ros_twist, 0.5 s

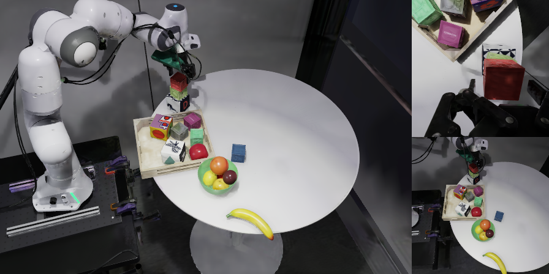R 500 312 170, -1 1 -100, -66 75 1, 84. Camera 282 -898 1222, 17 63 -76, 96 -27 0

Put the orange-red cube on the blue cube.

twist: {linear: {x: -0.001, y: 0.000, z: -0.001}, angular: {x: 0.00, y: 0.00, z: 0.00}}
gripper: {position: 0.084}
